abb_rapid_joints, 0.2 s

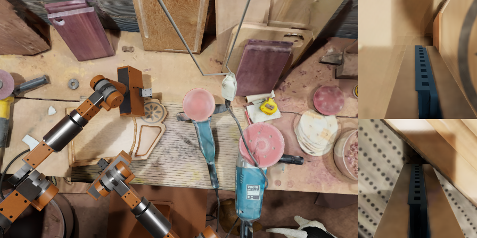R joints 122 -118 -127 -59 1 91 -7, 314 137 15, 11 14 -98, 79 -61 1, 0. L joints -128 -102 133 -52 -32 72 43, 580 35 22, 6 -36 -93, -99 -15 -1, 0. Camera 402 -95 1043, 10 1 -99, 7 -100 0
T_ROB_R: MoveAbsJ [122.0,-118.5,-127.3,-59.3,1.1,90.8,-6.7], vmax, fine, tool0;
T_ROB_R: g_MoveTo 0.0;
T_ROB_L: MoveAbsJ [-127.9,-102.1,132.6,-52.2,-31.6,72.1,43.3], vmax, fine, tool0;
T_ROB_L: g_MoveTo 0.0;

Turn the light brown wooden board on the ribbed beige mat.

T_ROB_R: MoveAbsJ [122.8,-119.6,-129.5,-57.5,1.7,89.6,-3.6], vmax, fine, tool0;
T_ROB_L: MoveAbsJ [-127.6,-102.8,133.8,-52.6,-33.5,73.6,48.2], vmax, fine, tool0;
